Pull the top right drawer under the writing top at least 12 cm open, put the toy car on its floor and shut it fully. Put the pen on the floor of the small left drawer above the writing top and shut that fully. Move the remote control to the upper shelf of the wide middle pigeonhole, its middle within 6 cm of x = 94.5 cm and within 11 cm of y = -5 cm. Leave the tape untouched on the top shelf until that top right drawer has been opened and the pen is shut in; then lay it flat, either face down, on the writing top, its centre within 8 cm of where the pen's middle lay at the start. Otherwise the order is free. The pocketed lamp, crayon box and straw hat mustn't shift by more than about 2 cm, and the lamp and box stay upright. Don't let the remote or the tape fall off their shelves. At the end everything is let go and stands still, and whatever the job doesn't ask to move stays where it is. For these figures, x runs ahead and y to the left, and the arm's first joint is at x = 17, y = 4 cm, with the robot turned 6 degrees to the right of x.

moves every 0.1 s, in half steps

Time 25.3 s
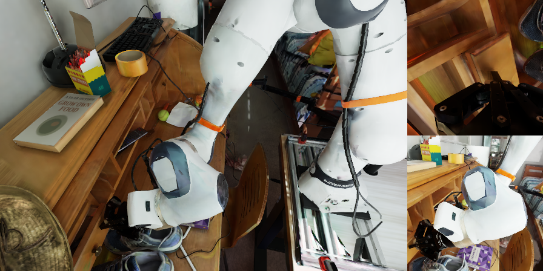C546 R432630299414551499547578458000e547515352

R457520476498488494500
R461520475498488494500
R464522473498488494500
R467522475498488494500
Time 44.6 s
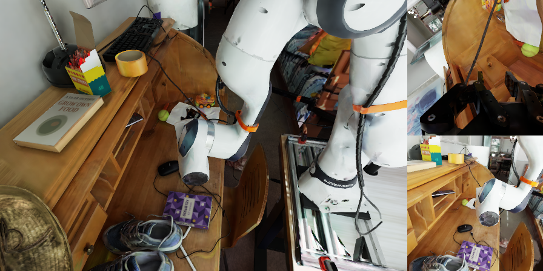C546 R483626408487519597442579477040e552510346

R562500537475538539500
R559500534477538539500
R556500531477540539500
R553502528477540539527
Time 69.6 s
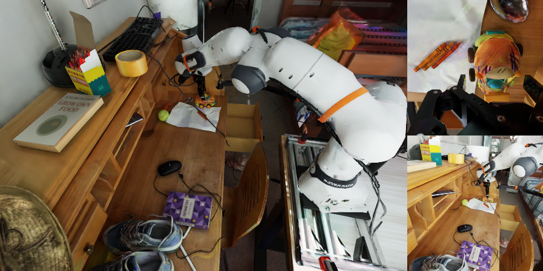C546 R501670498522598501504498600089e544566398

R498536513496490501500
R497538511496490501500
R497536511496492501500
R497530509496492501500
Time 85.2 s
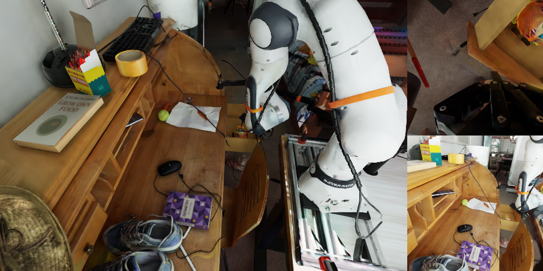C546 R582688444525594523448493585000e553530390

R543506512511524509500
R533514511509520510500
R526520509508518512500
R519530509506516513500
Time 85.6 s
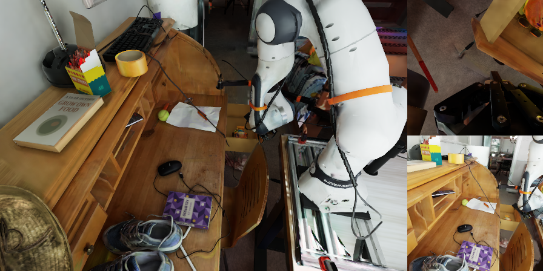C546 R587691443523595519456492590000e559531395

R517538507504514513500
R514552504502514514500
R511566503499514517500
R493556513500514521500
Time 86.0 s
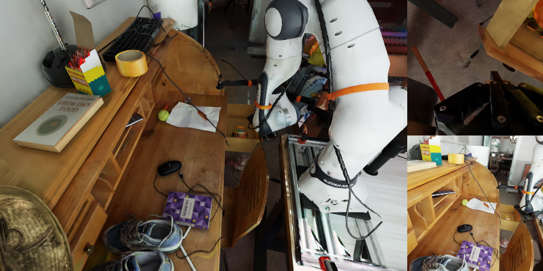C546 R588696439517598514462494592000e568532402

R481542521503516524500
R453526530505518528500
R428518531506520532500
R429514528506520527500
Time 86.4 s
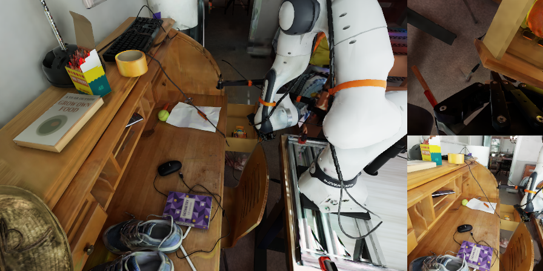C546 R583700440505599510470492595000e580534409

R412510528505520530500
R398510530505520530500
R404510528505518528500
R400512527503518530500e549536529
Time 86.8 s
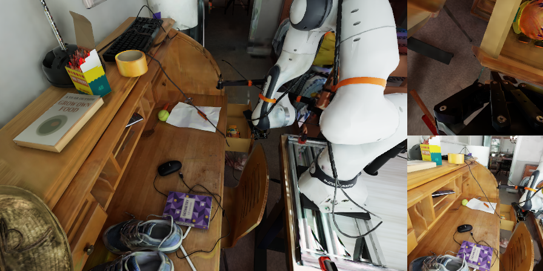C546 R571699441493599510478489597000e588534411

R395516527502520533500
R409518524503520529500
R405522524501522531500
R398524522501524531500
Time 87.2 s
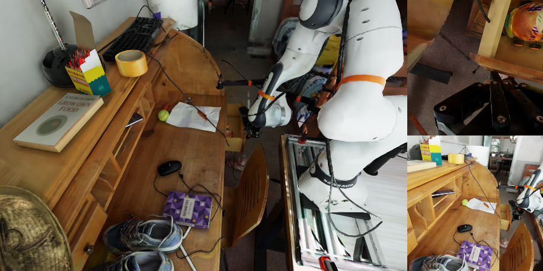C546 R559699442480598509486488598000e596536414

R404524522501522529500
R398524522501522531500e547578536
R391524521501524535500
R403524520501522531500
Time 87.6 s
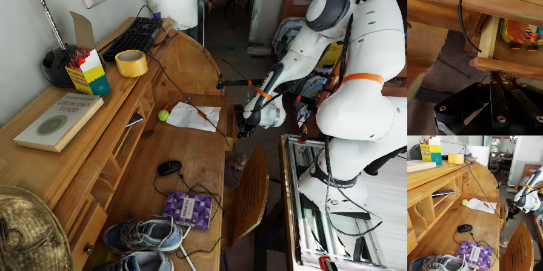C546 R546698443467594509495489599000e603542417

R408526520501522529500
R416528518502520527500
R419528517501520525500
R428528516501518523500
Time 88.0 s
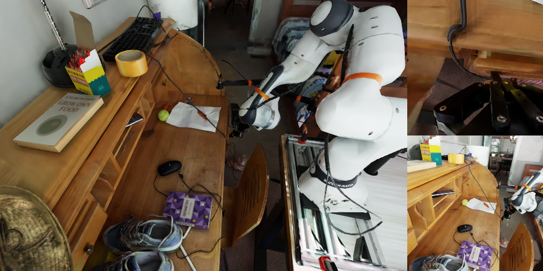C546 R536698445457590509502490600000e608549419

R438530515502516518500
R448530514502514514500
R456530514503514510500
R459530511502512508500
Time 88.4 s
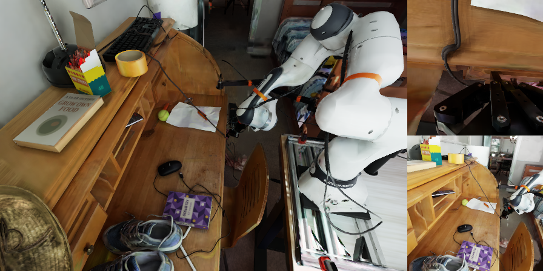C546 R532699445453588511505491599000e611553420

R455530510502512508500
R449530510500512508500
R443530512500512508500
R440530510500512508500
R440530510500512508500
R440530510500512508500
R440530510500512508500
R440530510500512508500
R440530510500512508500
R440530510500512508500
R440530510500512508500
R440530510500512508500
R467518508502508506500
R494506502501504504500
R522494497500502500500
R529490497
R542454481501498497500
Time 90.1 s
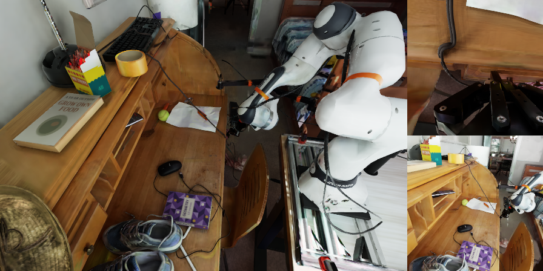C546 R533697447452587512505489599000e613551419

R551420461503496497500
R536384449501492496500
R524362442501490496500
R495354443498488494500
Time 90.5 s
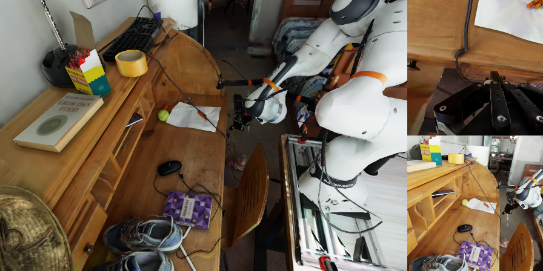C546 R535680443450586512500486599000e618538413

R474356445494488494500
R452366452491490492500
R439374460489492491500
R430382470489494491500
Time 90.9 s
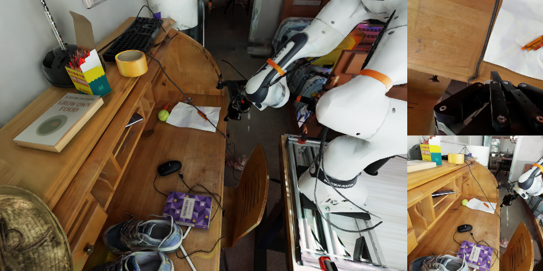C546 R524659436450586504488488599000e616520401

R423386476489496493500
R421386481490498495500
R416384486488500495500
R414378493489500497537
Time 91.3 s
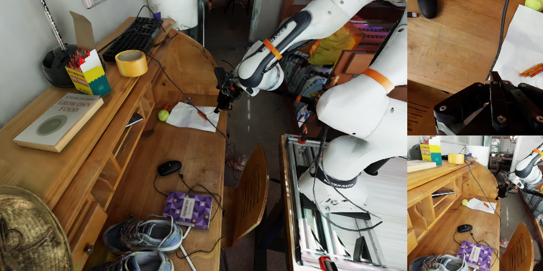C546 R512642431452588497480493598001e613509390

R411374497489500499537
R409368497490500501535
R408364495490500501525e476464443
R406360496489498504515e475468447
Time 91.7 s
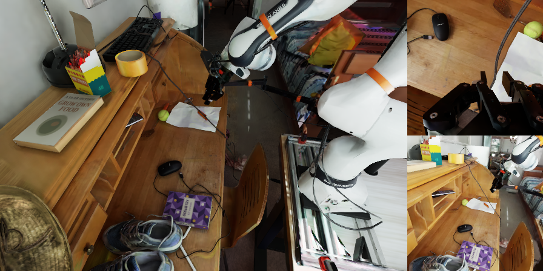C546 R499624427454588490474497596035e611503382

R406356496490498503506
R406352496491498505500
R406348496491498505500
R406344494491498505500
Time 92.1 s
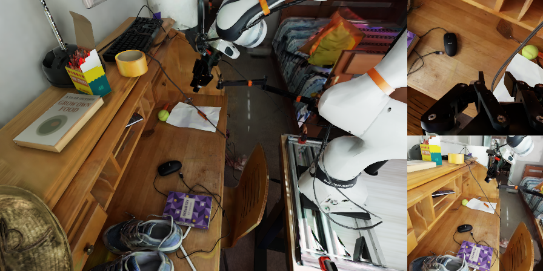C546 R487605423456588484467500594038e608500376

R405340492490498507500
R427378500492502507500
R424378492492502509500
R416372485490502509500
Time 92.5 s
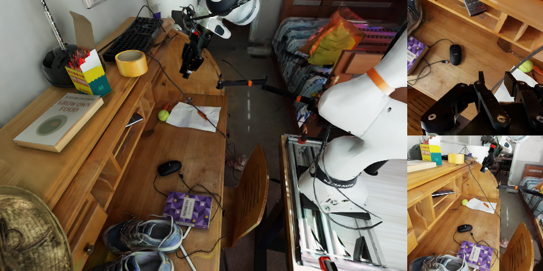C546 R479589421457588480462502592038e606499374

R401356470491500511500
R416382478491502511500
R412380473493502511500
R408384460493502511500e454494481
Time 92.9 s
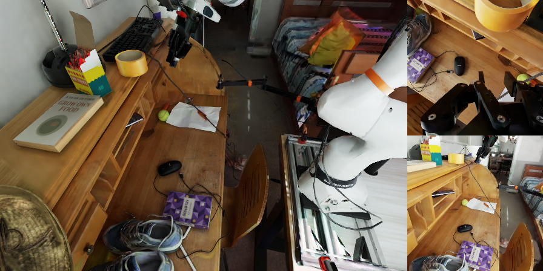C546 R469575414456587477457502590038e602498372

R395374447492502515500
R405394450494504514500
R423418461495506512500
R442440476495506510500
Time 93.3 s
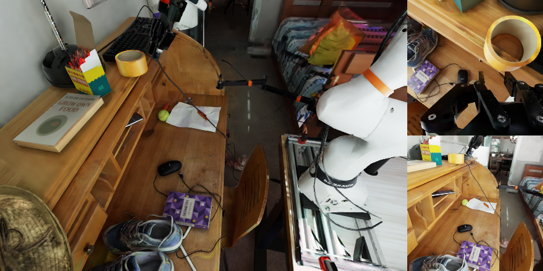C546 R458565405455586476454500589038e597498370

R454450487493508511500
R460454494493508511500
R463454497492510513500
R463454497492510513500
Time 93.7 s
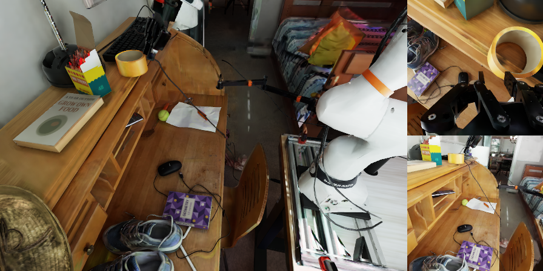C546 R456564402455586476453500588038e595497368

R461454497492510513500
R459452496493510513500
R458452494493510513500
R462454499493512513500
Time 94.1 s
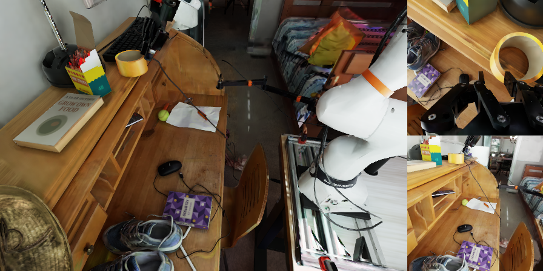C546 R454563399455586476452499588038e594497368

R466456504493512513500
R467456508493512513500
R468456510492512513500
R468456510492512513500
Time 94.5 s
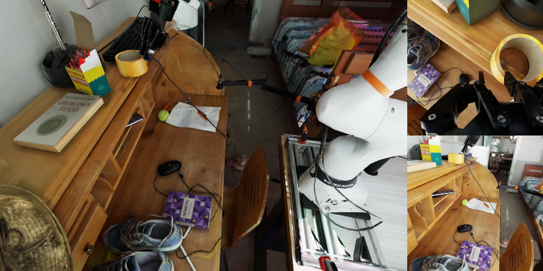C546 R454563399455586476452499588038e594497367

R469456510492512513500
R474464510493510513500
R482478510496506508500
R491492505
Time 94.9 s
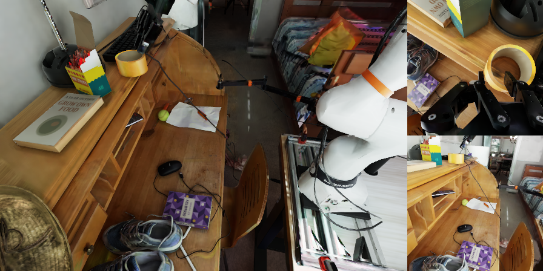C546 R450558400449583476456500590038e594497368

R497498503
R498502501
hold
hold
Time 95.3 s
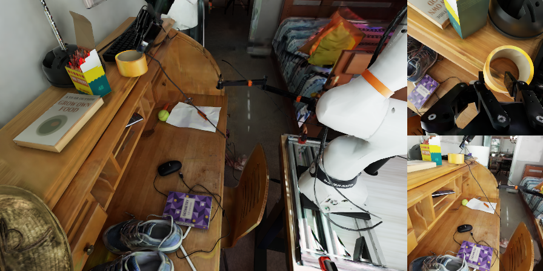C546 R450558400449582476457500590038e593497368

hold
hold
R496512493
R488522487
R482534483
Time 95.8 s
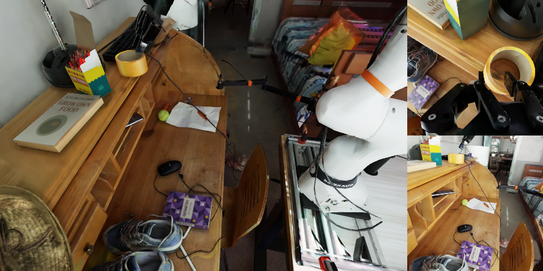C546 R449559399449582475457500590038e593497368

R479542481
R481546485
R484544488
R486538490
